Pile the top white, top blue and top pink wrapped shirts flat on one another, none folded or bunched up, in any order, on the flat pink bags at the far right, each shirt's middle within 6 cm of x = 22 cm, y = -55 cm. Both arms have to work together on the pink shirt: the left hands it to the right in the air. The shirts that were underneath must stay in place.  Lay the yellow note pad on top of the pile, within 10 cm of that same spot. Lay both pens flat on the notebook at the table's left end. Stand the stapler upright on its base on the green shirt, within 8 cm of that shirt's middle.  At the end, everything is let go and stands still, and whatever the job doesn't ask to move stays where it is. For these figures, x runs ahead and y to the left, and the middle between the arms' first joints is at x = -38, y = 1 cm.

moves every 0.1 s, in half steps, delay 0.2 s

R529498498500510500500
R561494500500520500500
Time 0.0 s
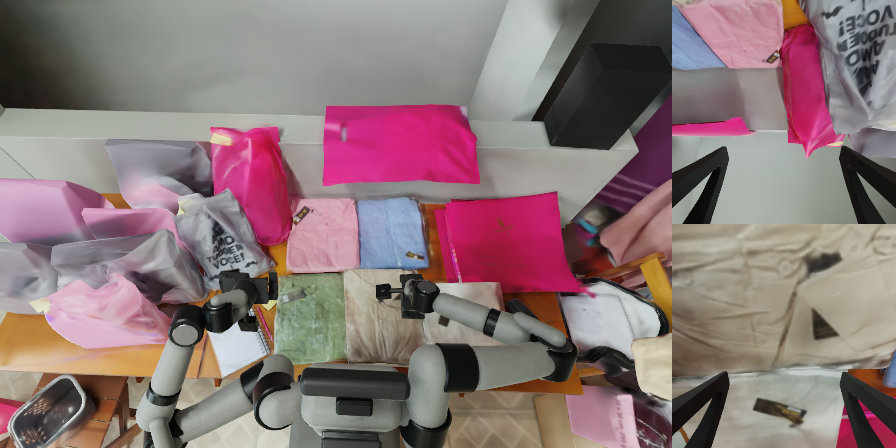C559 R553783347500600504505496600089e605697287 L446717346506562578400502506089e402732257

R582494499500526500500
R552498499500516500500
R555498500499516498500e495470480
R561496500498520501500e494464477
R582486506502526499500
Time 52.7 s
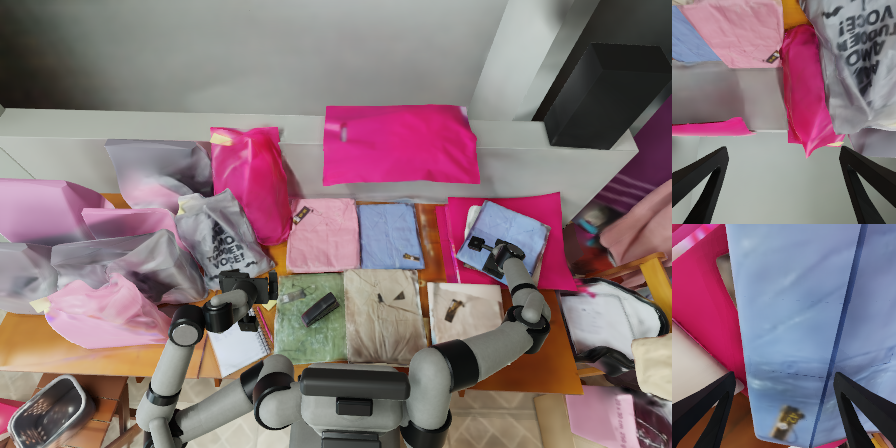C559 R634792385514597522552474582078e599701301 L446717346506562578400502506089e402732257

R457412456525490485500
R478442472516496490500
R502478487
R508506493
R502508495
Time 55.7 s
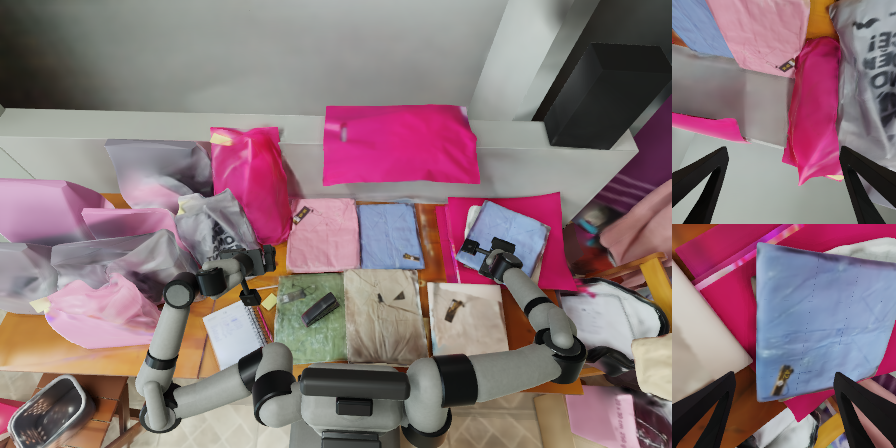C559 R624775379521590538543457580078e602686285 L445722364521570569404527502089e399731271

L511506543490498489500e494484538
L511506543490498489500e494482538
L511508543490498489500e496480537
L514512542488498489500e495478535
L517514538489498491500e497474535
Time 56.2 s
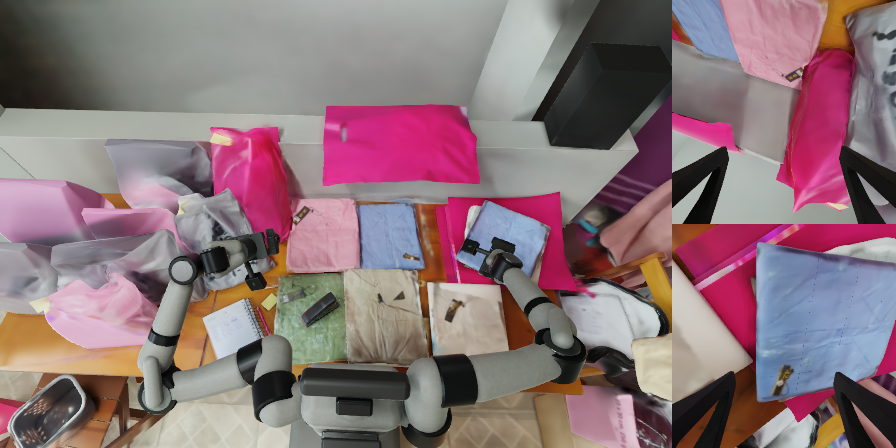C559 R624775379521590538543457580078e602686285 L448727374528575560407537497089e397727280

L519514536489498493500e499472534
L518518534487496494500e499472534
L519522530485496494500e500470532
L519520525486496496500e502468529
L518524521485496499500e501466527
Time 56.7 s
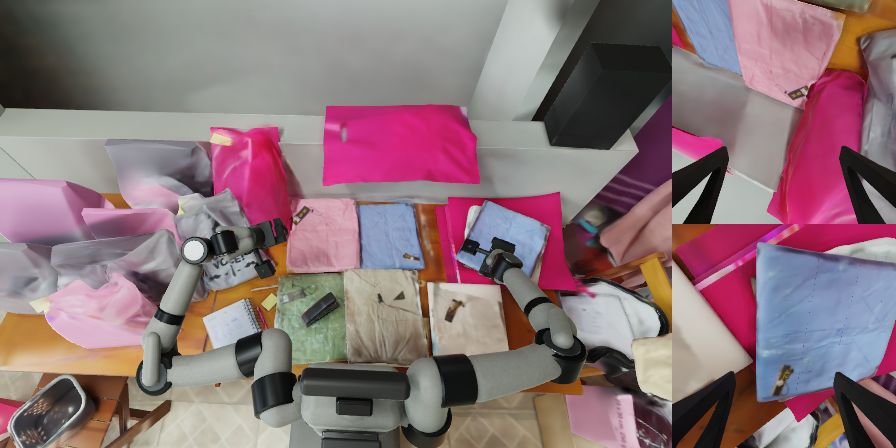C559 R624775379521590538543457580078e602686285 L452734382532580551410542490089e397722288

L517526518485496501500e502464525
L515528514488496502500e503464520
L513530508486496503500e504464518
L511534502487494505500e505464515
L506534500487494506500e504464511
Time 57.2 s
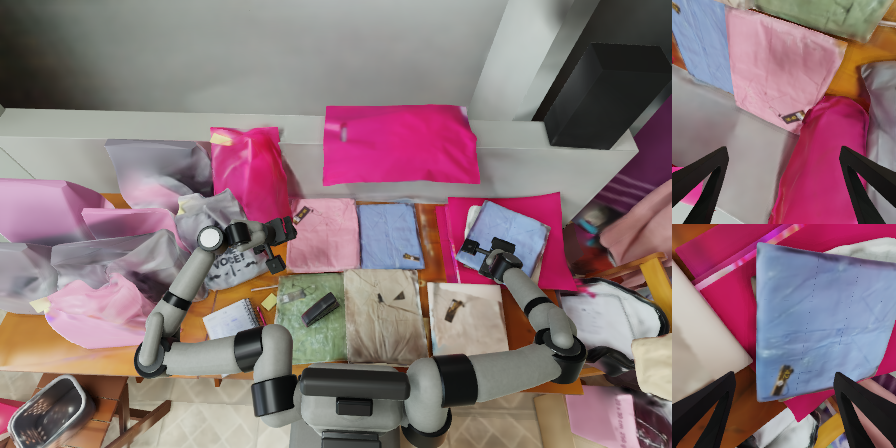C559 R624775379521590538543457580078e602686285 L458746384531588536410539481089e398714294

L506536492487496506500e505462509
L500538487486494509500e506464506
L497536484489494510500e506462504
L491538480489494510500e506464500
L488538477489492510500e506464498
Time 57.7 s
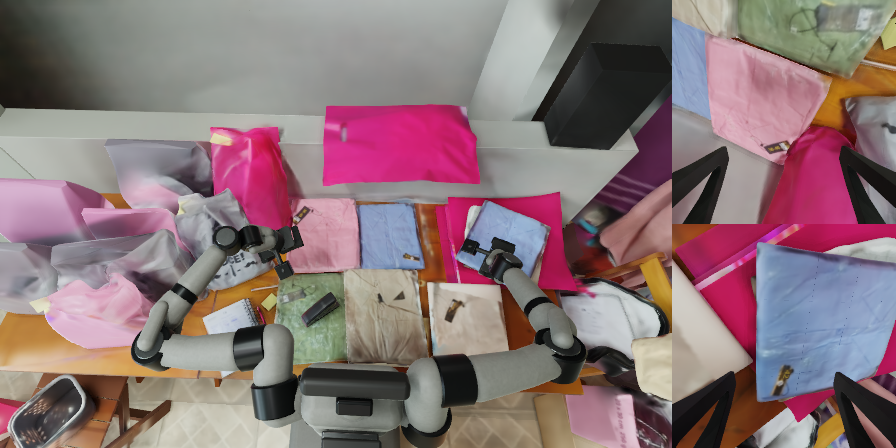C559 R624775379521590538543457580078e602686285 L460757381525594525409531473089e399706297

L484540472489492512500e507466496
L483536468489494512500e507466496
L478536467490494514500e508468493
L474532467492494513500e508470491
L473530465494494513500e506470487
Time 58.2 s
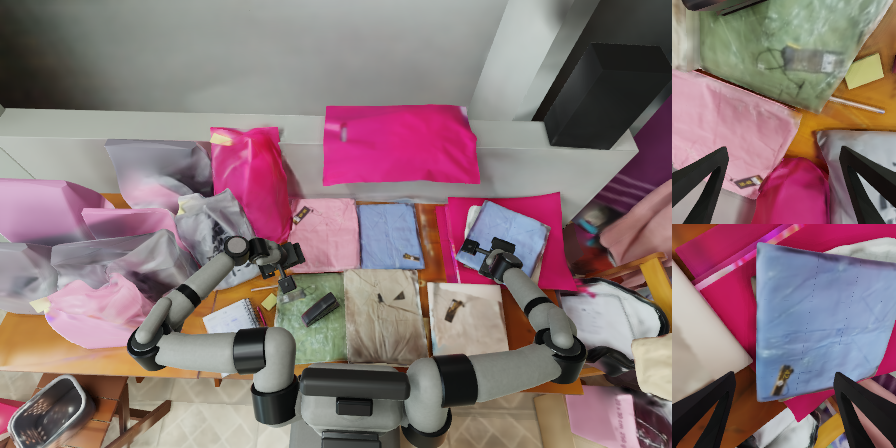C559 R624775379521590538543457580078e602686285 L457772370513599511408516465089e401698296

L470532462494494513500e506472487
L467530460492494513500e506474487
L468526462494494513500e506476487
L467524465496494512500e506478485
L468522462496494512500e506480485
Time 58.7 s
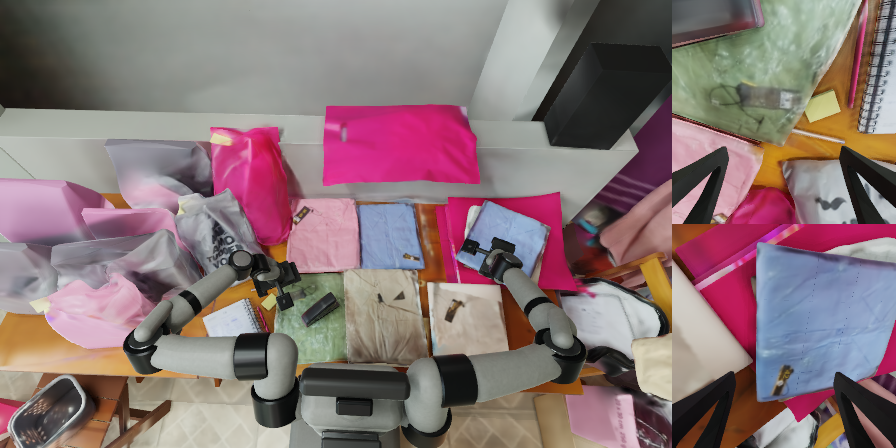C559 R624775379521590538543457580078e602686285 L451781357501600502408502461089e403692293

L467520465496494512500e506480485
L467518467495496510500e506482485
L471514470497496510500e504484486
L474512473499496509500e504486486
L476512474498496507500e504488486
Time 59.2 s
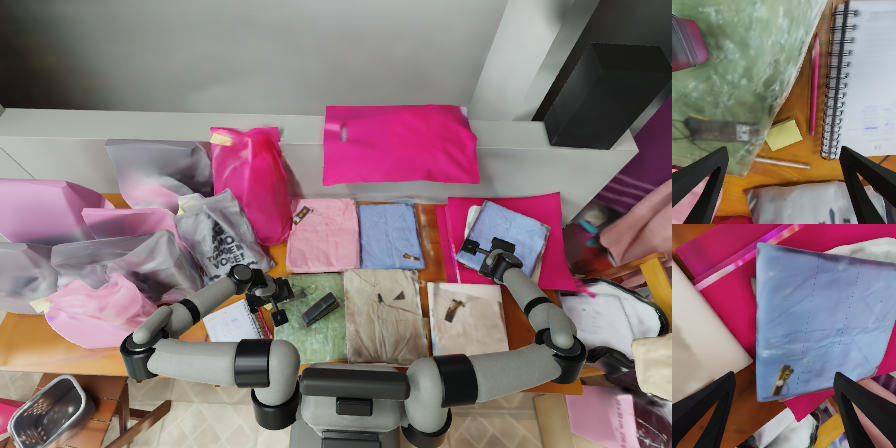C559 R624775379521590538543457580078e602686285 L443788346492600495410491458089e404688289

L480510477500498506500e502490489
L480506484500498506500e503492490
L485504486e501492491
L489502493501498504500e502494495
L489502498e501496497
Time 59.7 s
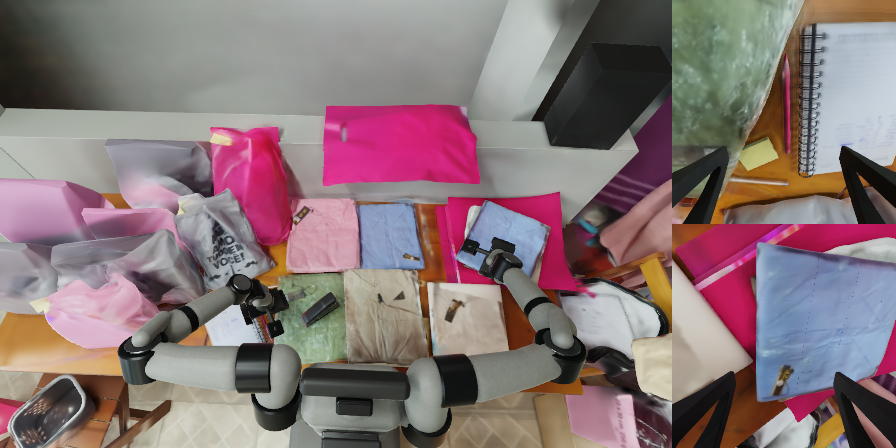C559 R624775379521590538543457580078e602686285 L440791340487599493411486458089e404686287

L492500503e500498500
L495500504
hold
hold
hold
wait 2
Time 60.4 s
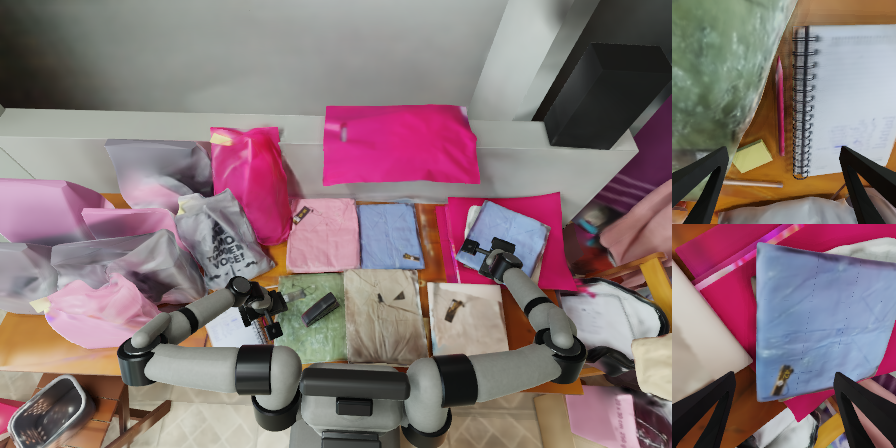C559 R624775379521590538543457580078e602686285 L438791339486599493411484457089e404685287

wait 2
L499510503500500500482
L498520505500498500482
L497530503498498501473
L502534499497500499483
L502534499497500499474
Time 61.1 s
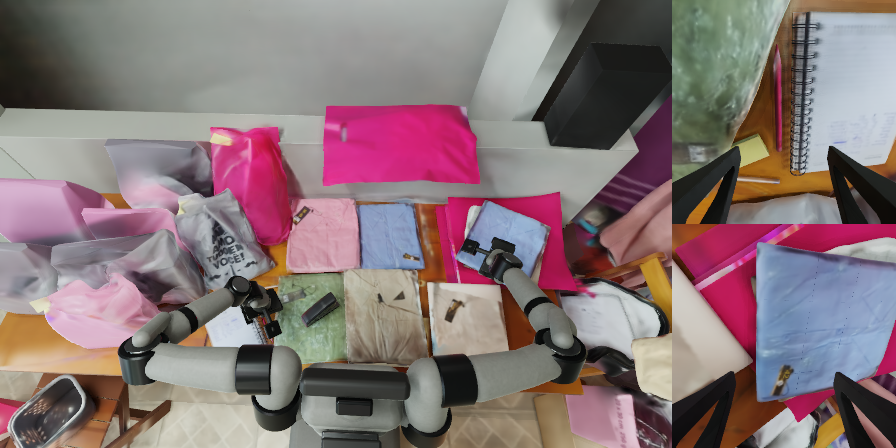C559 R624775379521590538543457580078e602686285 L437793341485599494412484455061e405686288

L500532500497500499484
L502532499497500499474
L502532499499500498484
L500536500499500498492
L499536498
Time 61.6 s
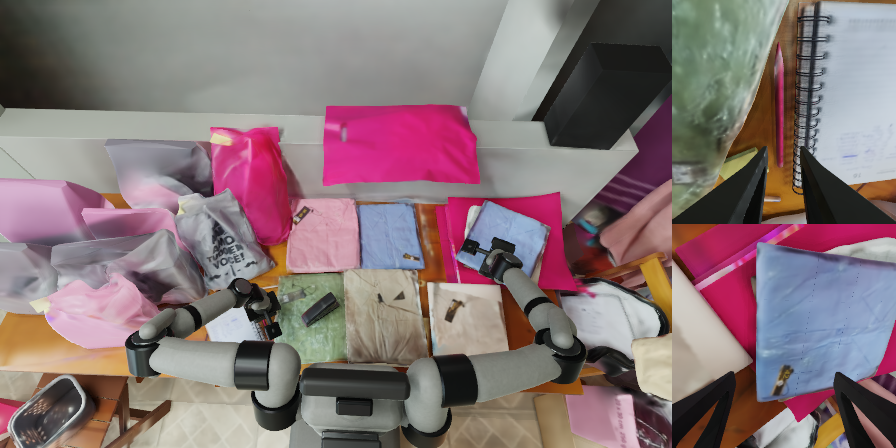C559 R624775379521590538543457580078e602686285 L436800341485599494412484455021e405690291

L501534496
L502524495
L502520495
L503518497
L503518497
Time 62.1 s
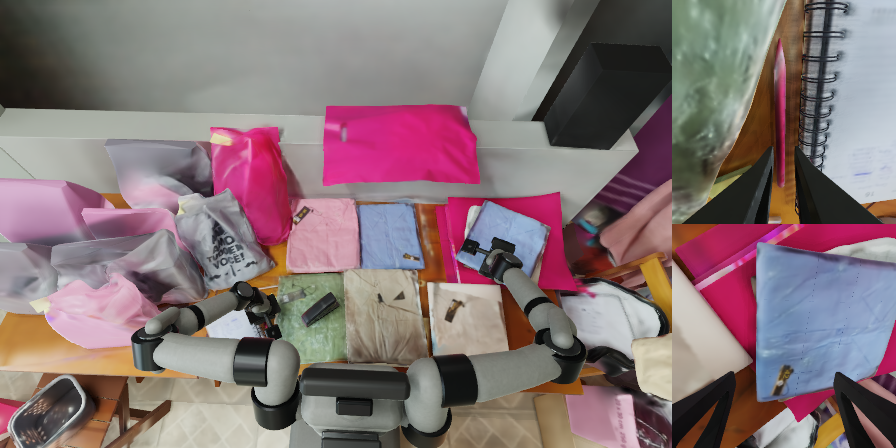C559 R624775379521590538543457580078e602686285 L435806342486599494412484455017e405693294

L502518495
L502520495
L500524494
L502514493497500499482
L501508496498500501482
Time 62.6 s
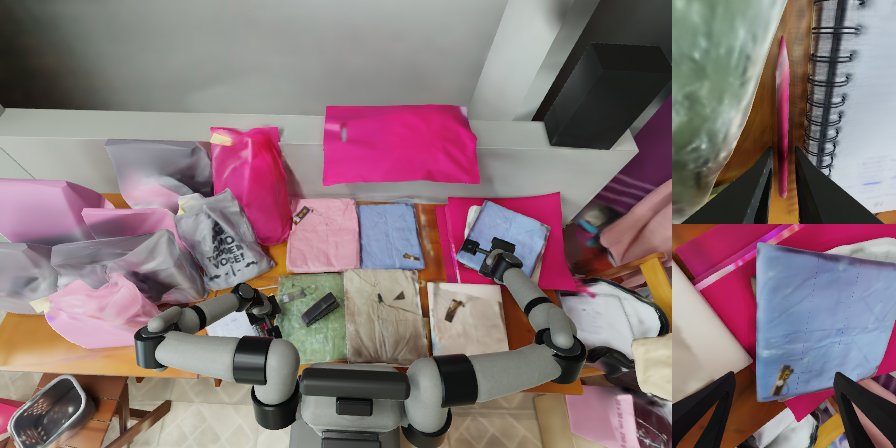C559 R624775379521590538543457580078e602686285 L435810342486599494412485455017e405695295

L502506495498500501493
L502506495498500501493
L502506495498500501493
L503506497
L503506497
L503506497
L503506497
L503506497
L503506497
L503506497
L502506495
L502506495
L503506497
L503506497
L502506495
L502506495
L503492497
L502478495
L501466497
L500458500
L488436496501502497493
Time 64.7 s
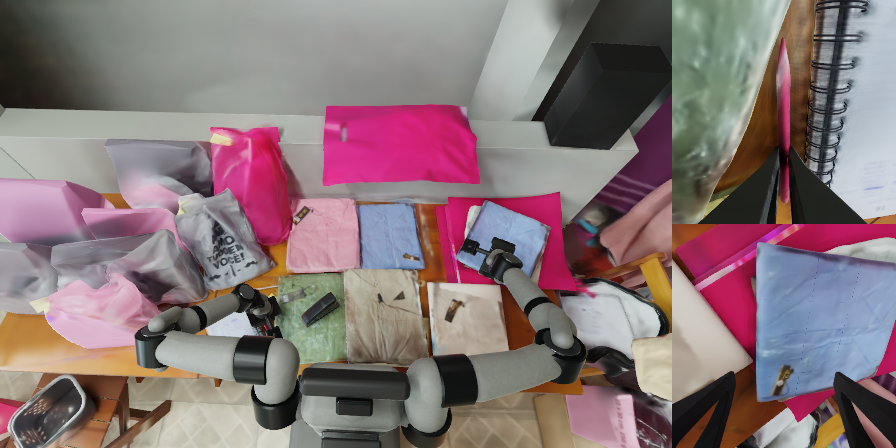C559 R624775379521590538543457580078e602686285 L435809341486599493412485455007e405695295

L478414491
L452438485504500494493
L435476478506500492493
L428498468503502490493
L450500473
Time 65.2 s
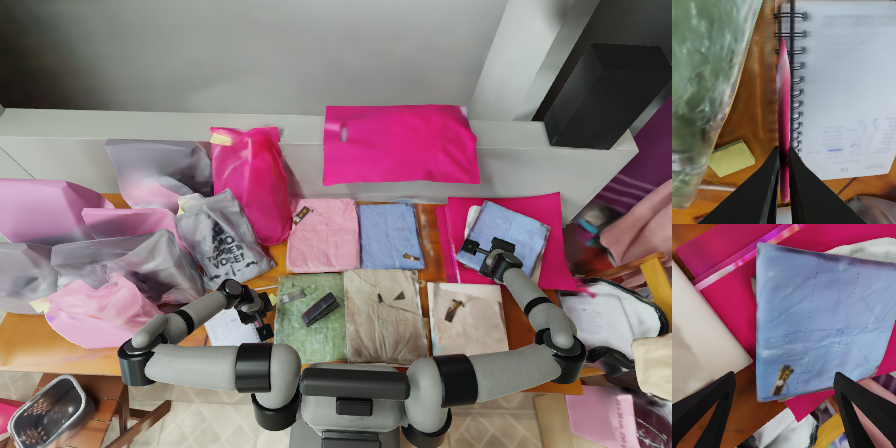C559 R624775379521590538543457580078e602686285 L430796339489599496411489455007e404686286

L454502471500500494493
L450502471503502490493
L434502461501500491493
L447502468
L471516478498500494493
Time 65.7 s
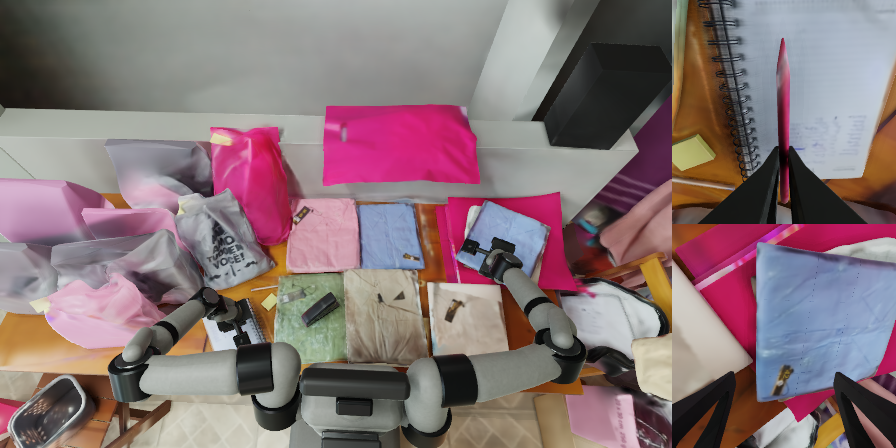C559 R624775379521590538543457580078e602686285 L416796334496600500410496456007e404683279

L481526483500502494493
L485528482
L488522483
L493516492501500496493
L498516494
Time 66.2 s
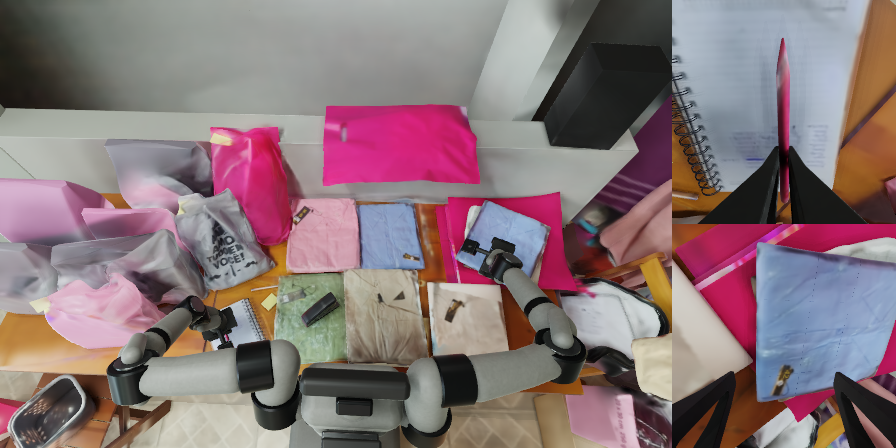C559 R624775379521590538543457580078e602686285 L407801330499600500410499456007e403684278

L501516496
L505516496
L503516497
L502516495
L502514495
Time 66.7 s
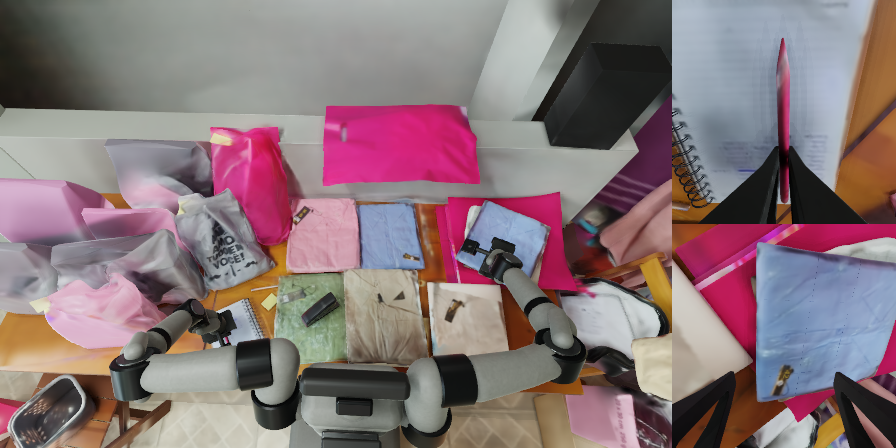C559 R624775379521590538543457580078e602686285 L406805330500600501410500456007e403685280

L503506497498502501517
L501502497500500500517
L501500497500500500515
hold
L502500495
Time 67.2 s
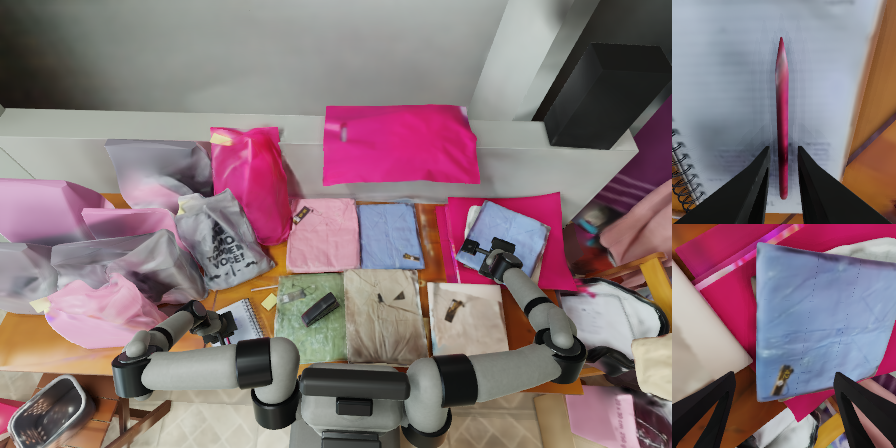C559 R624775379521590538543457580078e602686285 L406806330500600501410500456023e403686281

L502500495
hold
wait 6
L501454504
L504408505
L505410526502486499500
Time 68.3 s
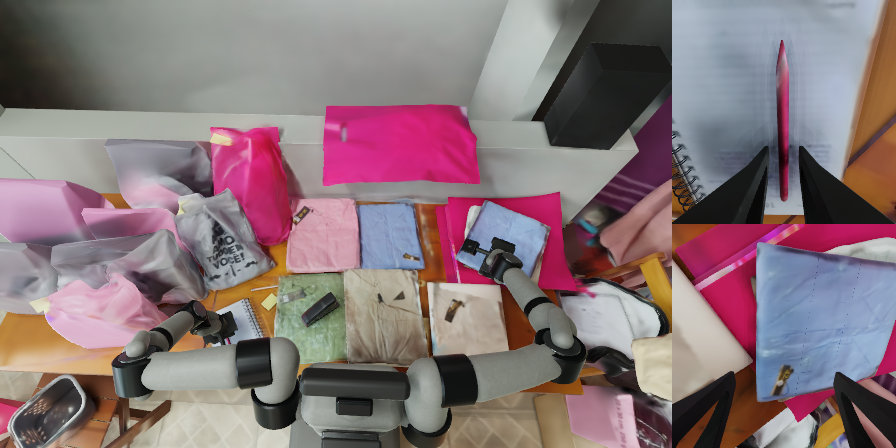C559 R624775379521590538543457580078e602686285 L407806329500600500410500457024e403686280

L508442542506472500500
L523476547506466500500
L528490550506462500500
L527494554506460498500
L533496558506462498500
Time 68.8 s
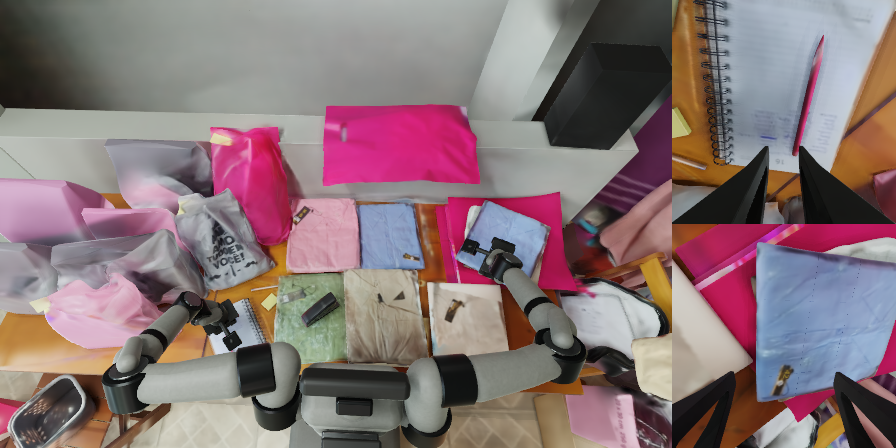C559 R624775379521590538543457580078e602686285 L411793335501600502423502437024e404681275

L533496560506462498500
L536498555506462498500
L536498555506462498500
L535498553503462497500
L536498555503462497500
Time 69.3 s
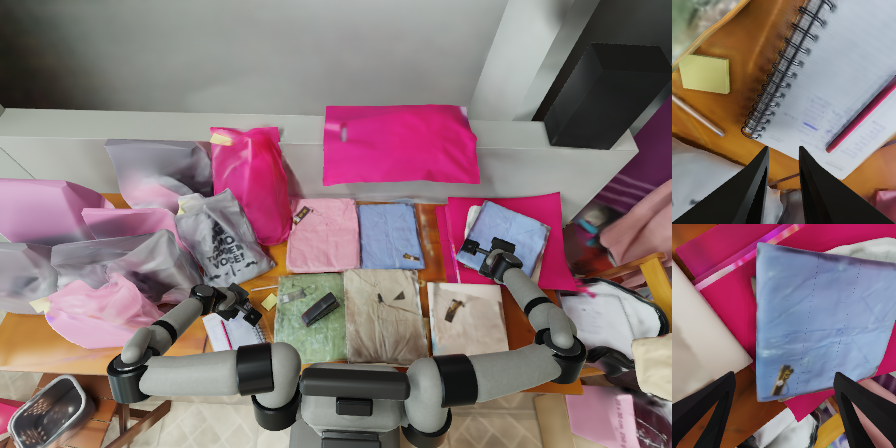C559 R624775379521590538543457580078e602686285 L419793348501600507450507414024e404683281

L537500551504462499500
L540502550503462497500
L540502550505462496500
L524500532503478497500
L524500528501482497500
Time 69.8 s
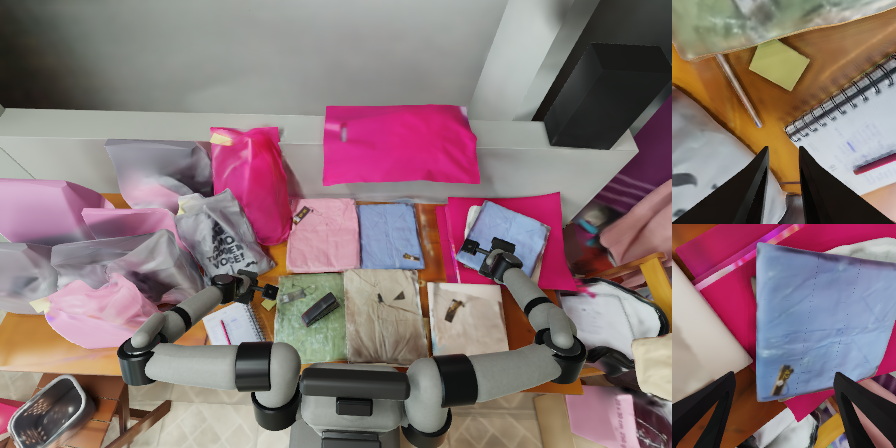C559 R624775379521590538543457580078e602686285 L426793360499599511480510403024e404687288

L522500533503476497500
L524498538506476498500
L516500522503488497500
L510500518502488499500
L507500521502486499500
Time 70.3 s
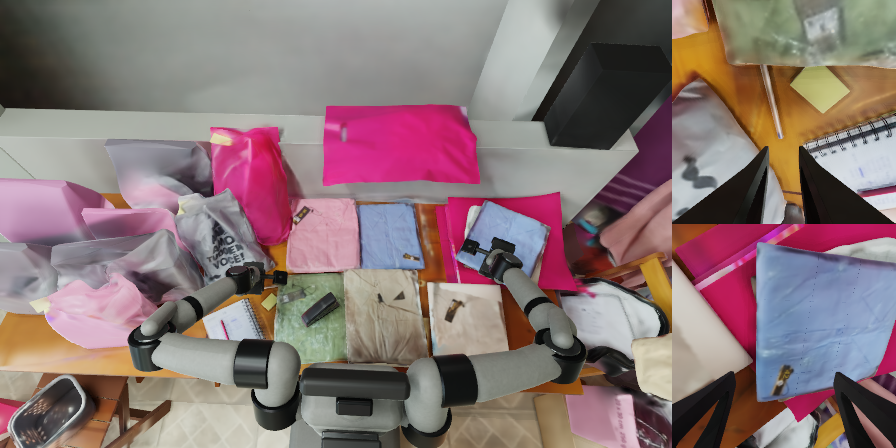C559 R624775379521590538543457580079e602686285 L432793367499599512499512401024e405691295

L510500524504486499500
L509500520504488499500
L506500517502488499500
L507498519502488499500
L507498521504488499500
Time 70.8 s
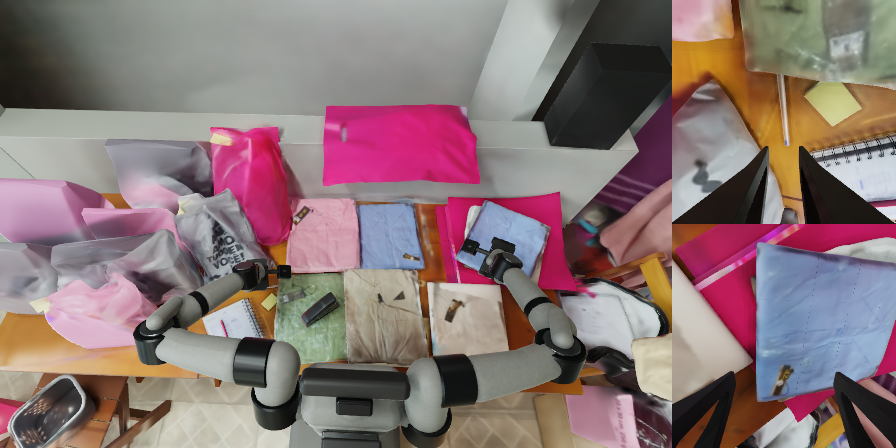C559 R624775379521590538543457580079e602686285 L434793370498599513508513401024e406693298

L505500515502494499500
L501500508
L498498505
L496498506
L496498506
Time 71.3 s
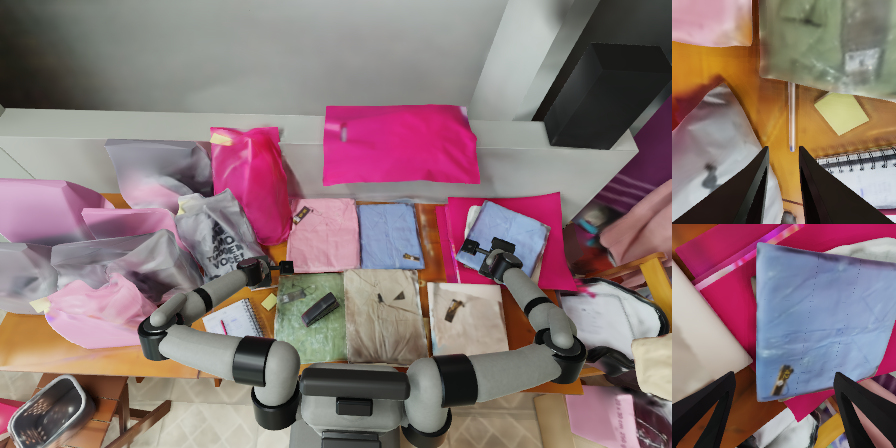C559 R624775379521590538543457580079e602686285 L436793372498599514513514402024e406694300

L496498506
L499498504
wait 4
L504528494500496500500
L509552490500492500500
L512548485
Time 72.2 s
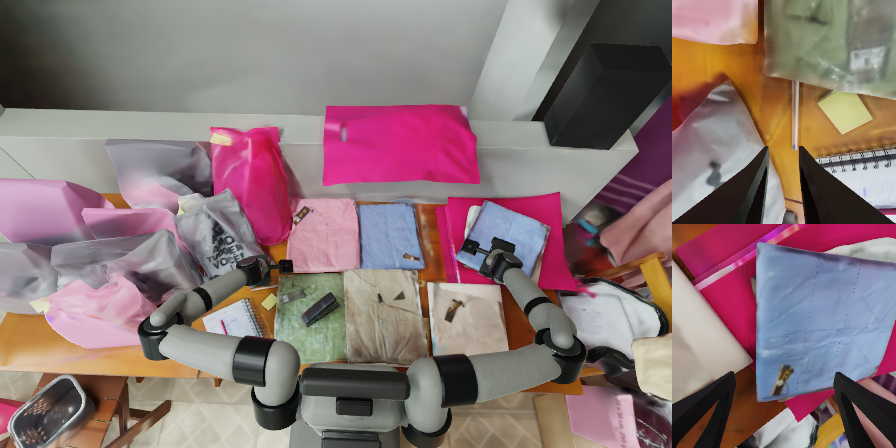C559 R624775379521590538543457580079e602686285 L435793373497599514514515402024e407695300

L508538493
L501532502
L501534502
L506526498
L504518505
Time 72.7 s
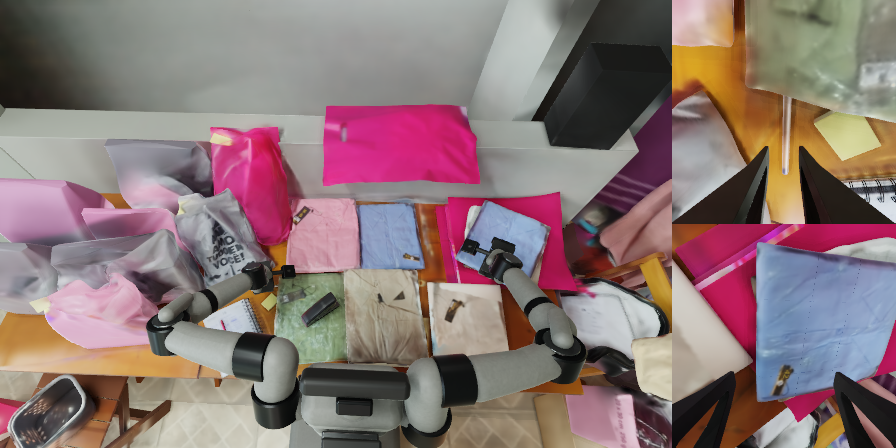C559 R624775379521590538543457580079e602686285 L436805371497599513518513403024e407701304

L503514508
L504514505
L505514502
L504512505
L504512505
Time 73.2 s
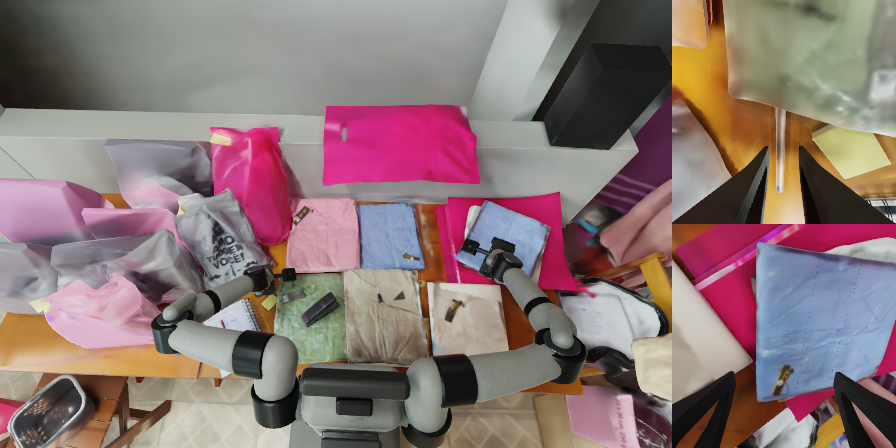C559 R624775379521590538543457580079e602686285 L436808371497599512519513403024e408704305

L504512505
L506508504502502499476
L506506504502502499475
L504504507504502499488
L505504502501502497493
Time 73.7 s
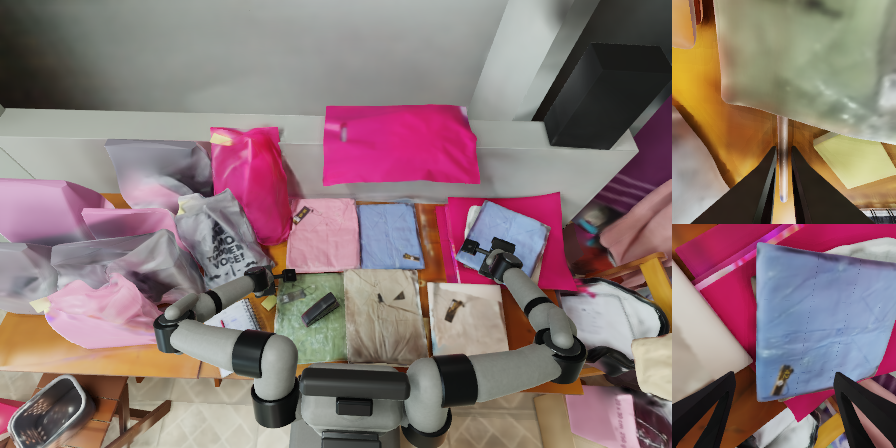C559 R624775379521590538543457580079e602686285 L436810371497599512519513403009e408706306

L505502502501502497493
L505504502501502497493
L504504501
L504504501
L505504502
L505504502
L504504501
L504504501
L505504502
L505502502
L504504501
L505504502
L505504502
L504504501
L505502502
L489500498506502500493
L471496491509502501493
L458494483509500501493
L456490483509500501493
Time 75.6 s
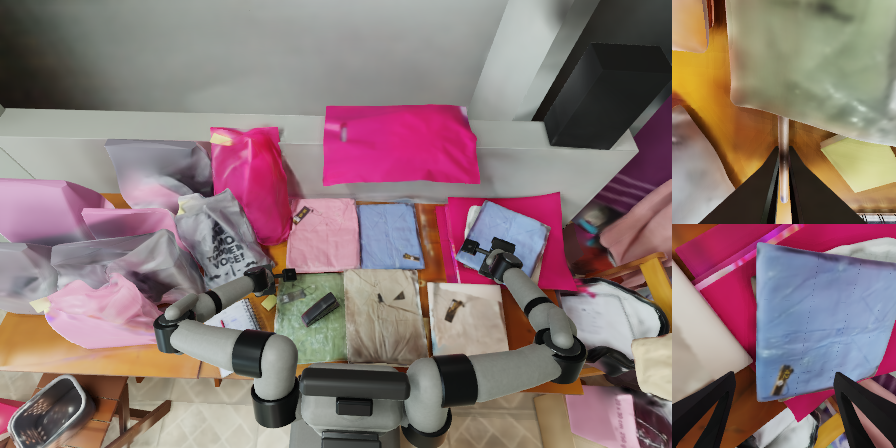C559 R624775379521590538543457580079e602686285 L434810372497599517518517403007e407705304

L477476483
L497462484
L502438480500506500493
L495418474500508500493
L486442467499520503493
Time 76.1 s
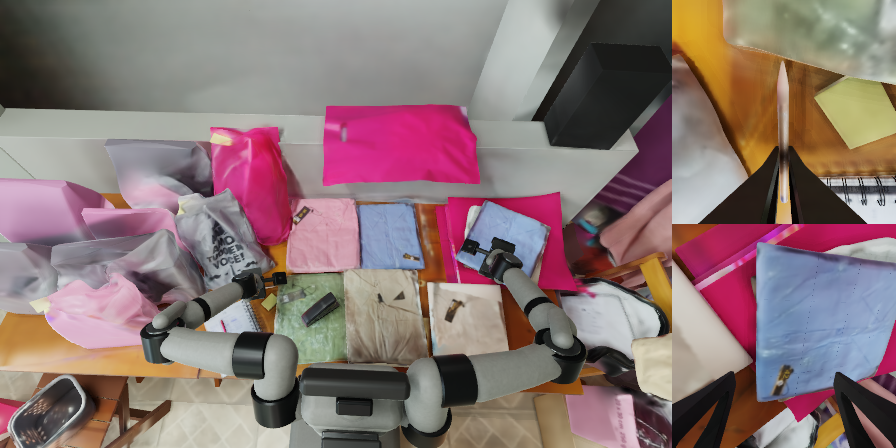C559 R624775379521590538543457580079e602686285 L429805369496598520518521404007e405700298

L484470472497532503493
L490492463492538503493
L490498459492538503493
L486496465495538504493
L487498462494538502493
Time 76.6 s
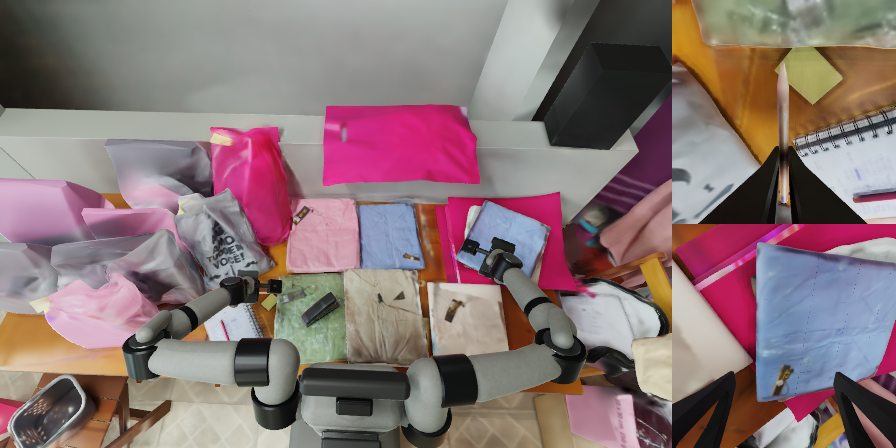C559 R624775379521590538543457580079e602686285 L426796361499598518495518402007e403690289

L487498462492538503493
L480498460493536504493
L483496462495536504493
L484498461492536503493
L483498462492538503493
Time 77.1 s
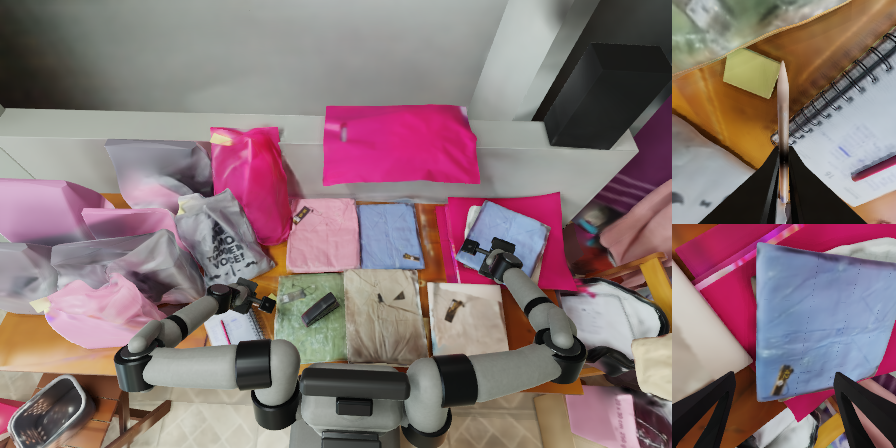C559 R624775379521590538543457580079e602686285 L424796352502599513458512410007e403686283

L483498462493538504493
L484500459495536504493
L484500461494536502493
L485498463494536502493
L486496465495538504493
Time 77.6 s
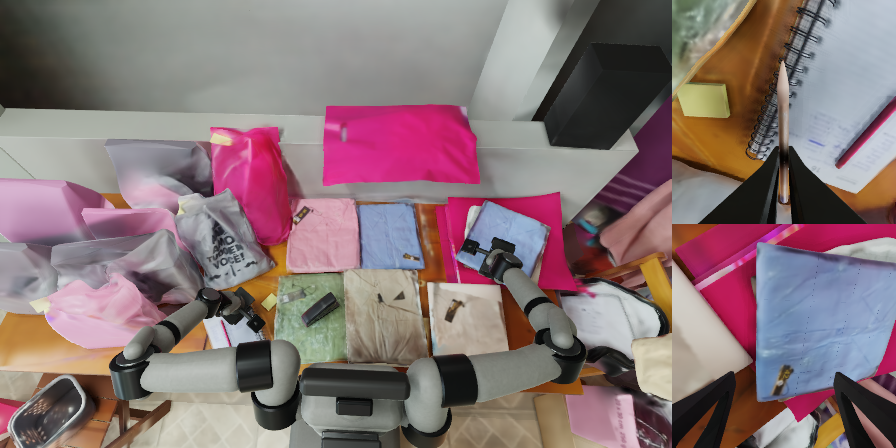C559 R624775379521590538543457580079e602686285 L420797342502600506430506429007e403684280

L490498463494538502493
L487502462492536503493
L488516472494526502493
L496524482497514499493
L499528485497508499493
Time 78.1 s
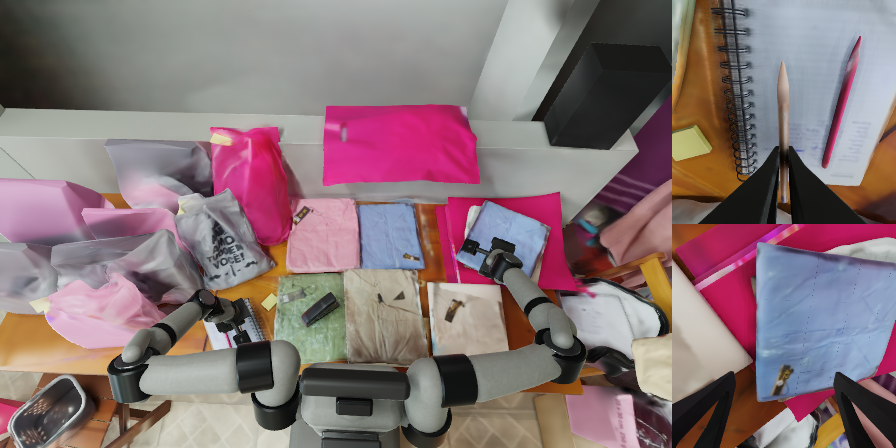C559 R624775379521590538543457580079e602686285 L416798335499600502412500452007e403684279

L506528481495506498493
L504518486
L503514490
L504516492
L504520492
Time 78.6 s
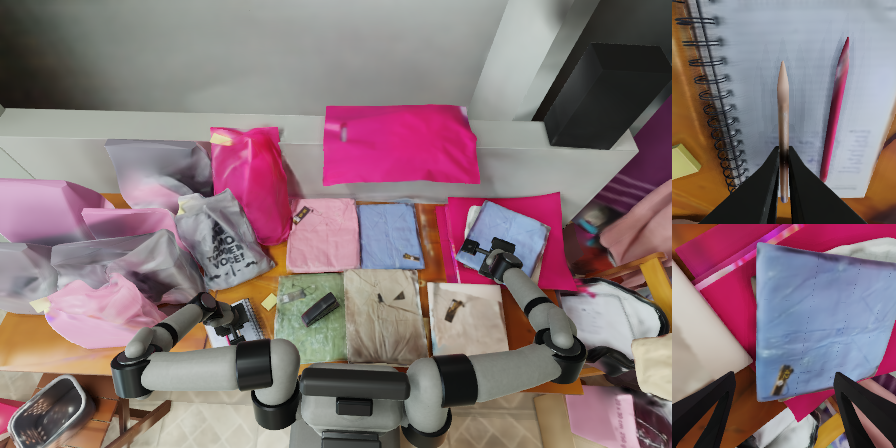C559 R624775379521590538543457580079e602686285 L416802334500600501410500456007e403686281

L502518493
L502518493
L502512493
L502508493500502500517
L502504493500502500517
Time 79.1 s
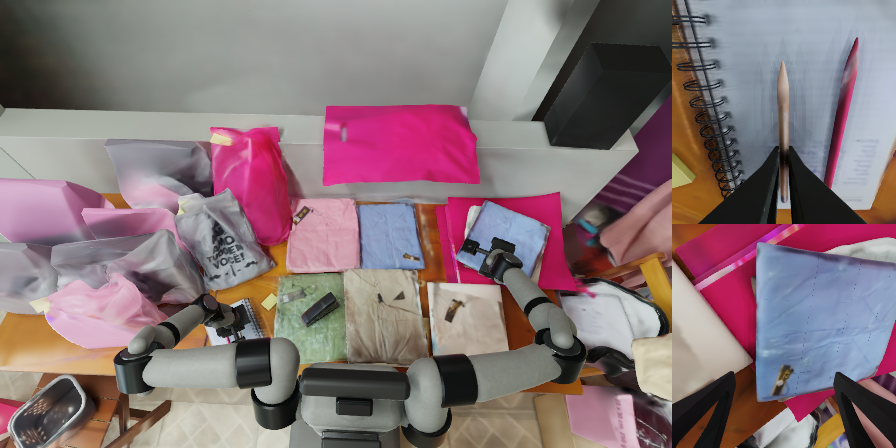C559 R624775379521590538543457580079e602686285 L416805334500600500410500456007e403687283

L504502492499500498514
L504502494
L504502492
L502502495
hold
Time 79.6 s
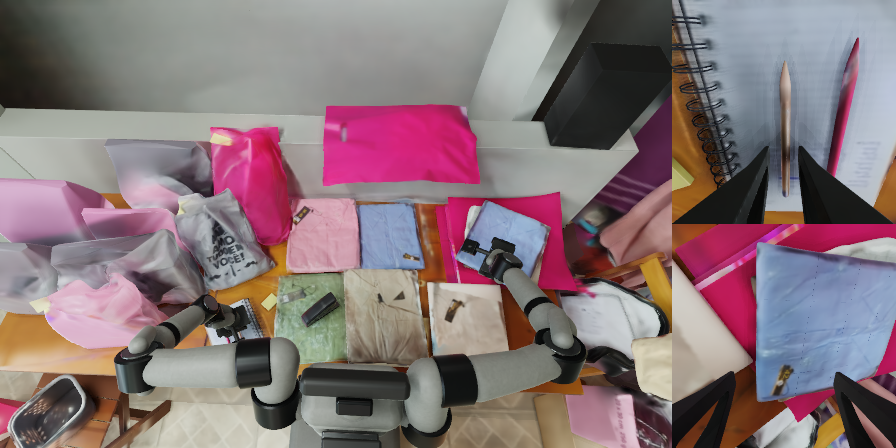C559 R624775379521590538543457580079e602686285 L416806334500600501410500456023e403688283

hold
hold
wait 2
L503454501
L503408503
L517412532501490504513
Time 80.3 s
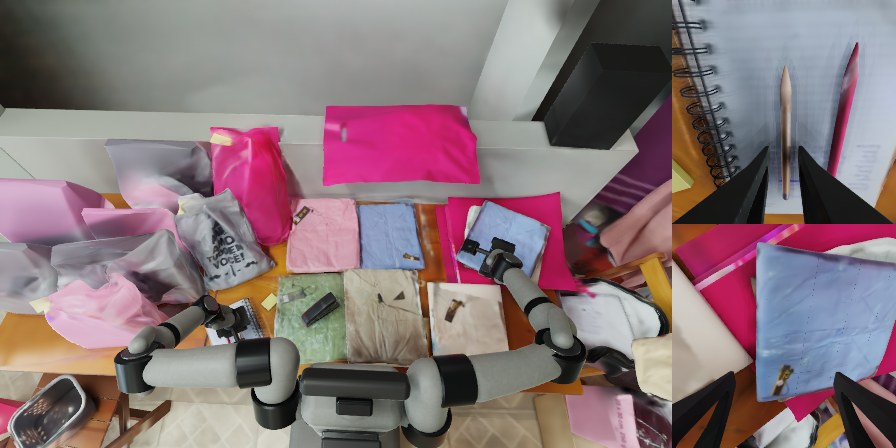C559 R624775379521590538543457580079e602686285 L416806333501600500410501456023e403687283

L526448557504480505513
L539476552503484501507
L545488550502484499516
L542492562503478503516
L550494565503480503509
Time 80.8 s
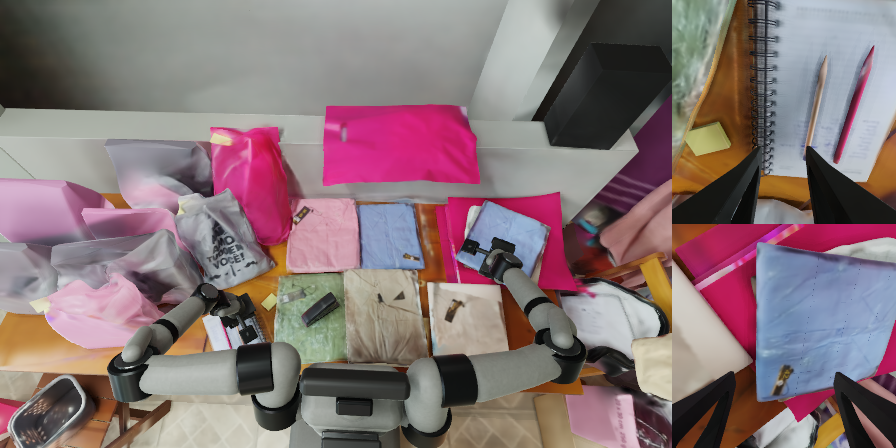C559 R624775379521590538543457580079e602686285 L423793340501600499417500444042e404683281

L541496545502488499500
L532496538500490500516
L525496536501488502516
L524498534501488502509
L521500524500490500500
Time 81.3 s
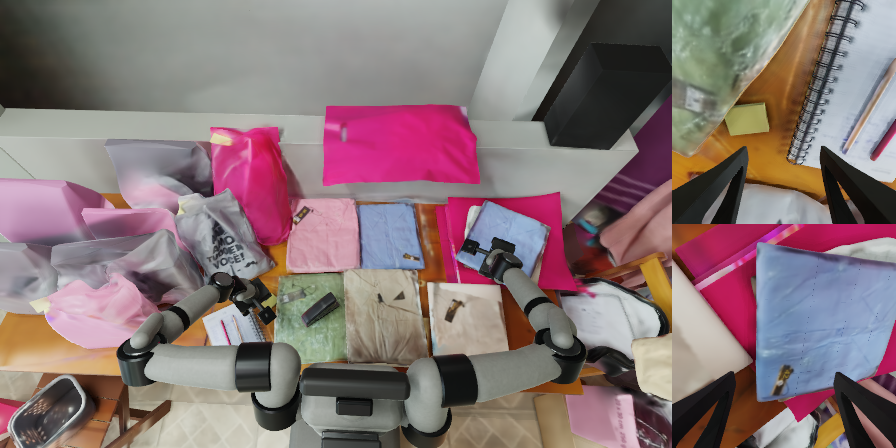C559 R624775379521590538543457580079e602686285 L433793351501600501426501433065e404687287

L516500522501492502500
L509498520501494502500
L510498518500494500500
L508498516499494503500
L507498514499494503500
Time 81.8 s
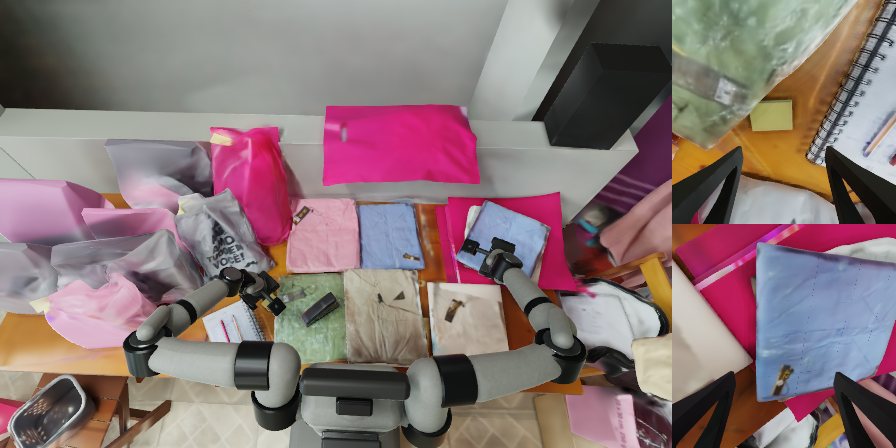C559 R624775379521590538543457580079e602686285 L437793356501600501430502428066e405689291

L510498516
L505498513
L499498509
L498498505
L495498504
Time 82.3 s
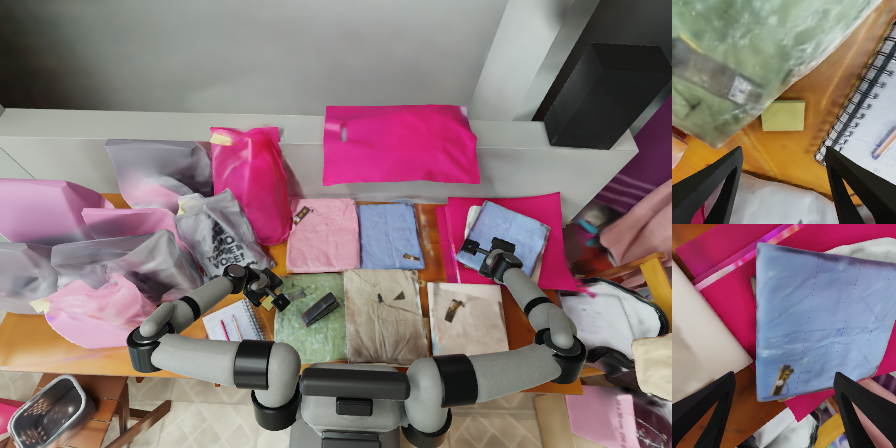C559 R624775379521590538543457580079e602686285 L439793358501600500432501427066e405690293

L498496505
L498496505
L497498503
hold
hold
hold
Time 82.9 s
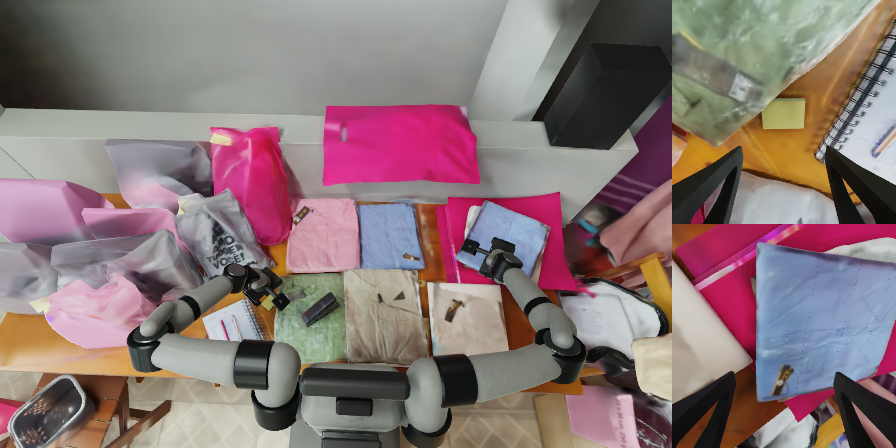C559 R624775379521590538543457580079e602686285 L439793358500600500432500427066e405690294

hold
L492524507
L486546513
L492542507
L503536501
L506534504
L503536501
L504532499
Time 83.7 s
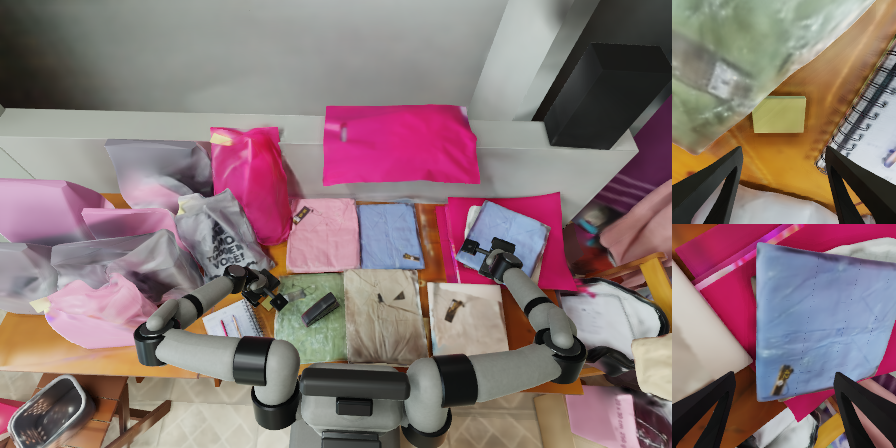C559 R624775379521590538543457580079e602686285 L436802360499600500433499426066e405695297

L505524502
L505518502
L505516502
L503512503
L503512501
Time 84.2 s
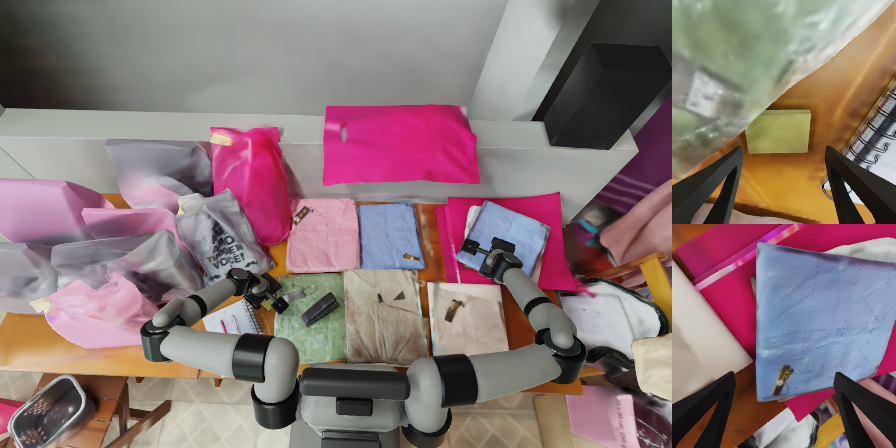C559 R624775379521590538543457580079e602686285 L436808360500600499433499426066e406699300

L503512503
L501514502
L503510503502500499460
L503504503502500499460
L503500503502502499460
